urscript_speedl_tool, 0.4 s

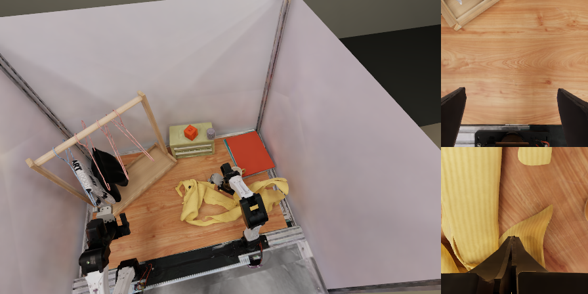R 56 1278 526, -19 97 13, 39 -5 92, 0. L -472 1052 274, -17 65 74, 97 0 23, 87. Camera 1334, 0 83 56, 100 0 0

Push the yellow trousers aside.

speedl(in_tool([-0.031, -0.008, -0.005, 0.00, 0.00, -0.01]), a=5) # right
rq_move(255) # right
speedl(in_tool([0.000, 0.000, 0.000, 0.00, 0.00, 0.00]), a=5) # left
rq_move(1) # left
